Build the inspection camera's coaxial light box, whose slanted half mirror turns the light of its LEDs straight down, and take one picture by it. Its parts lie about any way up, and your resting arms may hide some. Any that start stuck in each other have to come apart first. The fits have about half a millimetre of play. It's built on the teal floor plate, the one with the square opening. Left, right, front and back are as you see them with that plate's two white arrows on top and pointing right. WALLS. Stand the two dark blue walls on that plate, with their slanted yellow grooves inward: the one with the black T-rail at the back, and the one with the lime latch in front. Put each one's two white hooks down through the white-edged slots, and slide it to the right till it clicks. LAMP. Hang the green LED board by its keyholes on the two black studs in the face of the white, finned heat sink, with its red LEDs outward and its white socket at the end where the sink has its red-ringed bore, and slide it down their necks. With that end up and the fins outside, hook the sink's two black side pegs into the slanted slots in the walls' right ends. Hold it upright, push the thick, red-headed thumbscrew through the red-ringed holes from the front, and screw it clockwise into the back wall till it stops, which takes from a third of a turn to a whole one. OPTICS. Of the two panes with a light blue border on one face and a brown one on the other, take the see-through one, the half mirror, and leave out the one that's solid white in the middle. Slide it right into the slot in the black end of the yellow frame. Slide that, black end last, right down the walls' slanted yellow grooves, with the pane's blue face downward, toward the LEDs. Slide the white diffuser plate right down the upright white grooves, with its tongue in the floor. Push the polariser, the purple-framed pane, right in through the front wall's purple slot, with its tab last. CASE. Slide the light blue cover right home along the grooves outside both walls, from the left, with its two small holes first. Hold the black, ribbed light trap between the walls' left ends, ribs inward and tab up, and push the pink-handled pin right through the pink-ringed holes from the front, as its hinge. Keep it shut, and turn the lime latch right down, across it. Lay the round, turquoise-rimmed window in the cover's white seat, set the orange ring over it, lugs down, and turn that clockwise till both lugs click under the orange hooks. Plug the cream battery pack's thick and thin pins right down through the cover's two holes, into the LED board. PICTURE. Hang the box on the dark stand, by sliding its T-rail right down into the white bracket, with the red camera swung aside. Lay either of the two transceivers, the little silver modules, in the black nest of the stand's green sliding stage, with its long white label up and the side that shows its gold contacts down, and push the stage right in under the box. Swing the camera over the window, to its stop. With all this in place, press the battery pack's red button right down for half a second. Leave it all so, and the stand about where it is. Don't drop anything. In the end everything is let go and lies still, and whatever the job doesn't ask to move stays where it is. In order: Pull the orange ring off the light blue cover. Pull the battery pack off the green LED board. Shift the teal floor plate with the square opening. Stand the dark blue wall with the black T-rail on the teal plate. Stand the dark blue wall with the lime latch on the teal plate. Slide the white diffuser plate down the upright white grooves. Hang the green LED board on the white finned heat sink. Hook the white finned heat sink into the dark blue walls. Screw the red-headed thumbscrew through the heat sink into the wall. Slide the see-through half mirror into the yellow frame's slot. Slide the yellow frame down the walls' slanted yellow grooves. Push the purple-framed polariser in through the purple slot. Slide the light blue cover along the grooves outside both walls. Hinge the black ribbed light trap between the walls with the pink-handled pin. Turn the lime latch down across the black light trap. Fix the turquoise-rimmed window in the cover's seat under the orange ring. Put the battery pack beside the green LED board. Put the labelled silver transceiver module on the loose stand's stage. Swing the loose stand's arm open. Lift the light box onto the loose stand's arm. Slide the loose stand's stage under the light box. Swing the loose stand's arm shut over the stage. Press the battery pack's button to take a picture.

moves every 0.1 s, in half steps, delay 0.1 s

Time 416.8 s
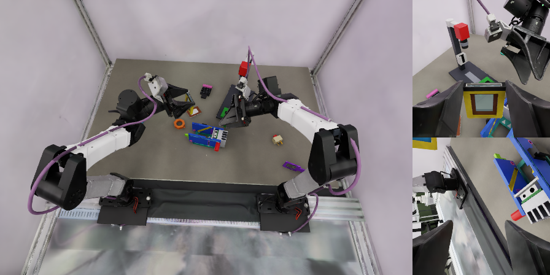C561 R519673361410544508543582538068 L490650375591490540541505409056

R524500501566486505500 L579576474482532549490
R526496501572486505500 L582572464484536551490
R524494503574486505500 L574584462486540551490
R524496503574486503500 L570594461486542551490
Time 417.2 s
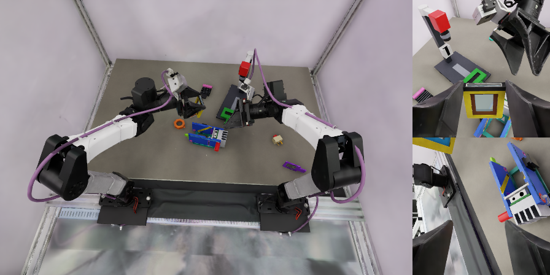C561 R524674360409539514539568562068 L504655373596512526525507403056

R522496505574486501500 L570604465486544549490
R522496505574486501500 L570608463486546547490
R514496505560490499500 L550588464490538535490
R514496503560490499500 L546584460489540531490
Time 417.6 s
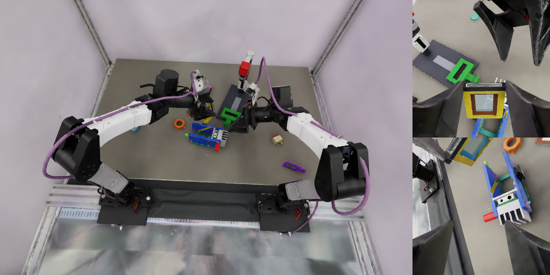C561 R527675360408535519536552577068 L514665373594531511510506401056

R514496501560490499500 L542576456491542528490
R514498499550492500500 L540556460493538520490
R514496499550494498500 L538558454491538518490
R510494502546494498500 L528560449489536517490
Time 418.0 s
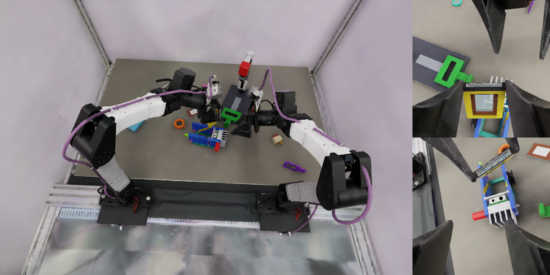C561 R530675360408532522533537587068 L519673372591541500498505400056

R510498500544494498500 L528554451491536514490
R508498500540494498500 L528550453491534512490
R506498502532496498500 L520540455490530508490
R506498502532496498500 L510534457490526504490
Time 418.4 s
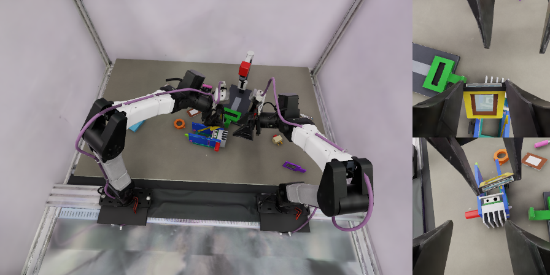C561 R531675359408530524531524592068 L523679370587548491488503401056

R506498500532496498500 L502530462490522502490
R506500498532498498500 L500530464490520502490
R506498498532498498500 L500532466490520502490
R506498500532498498500 L500534466490520502490
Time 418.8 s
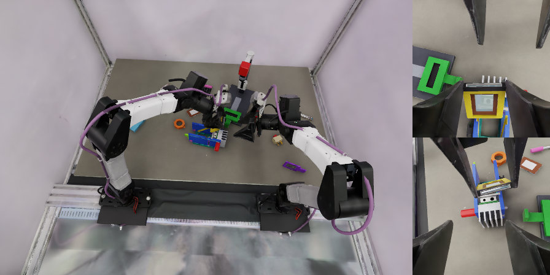C561 R532676358408529525530516594068 L523681369586549488484502401056

R508498502532498498500 L498534468490520502490
R506498502526498499500 L500526468490518500490
R502498500520498499500 L501520470490516498490
R500496502516498499500 L505514470490516498490
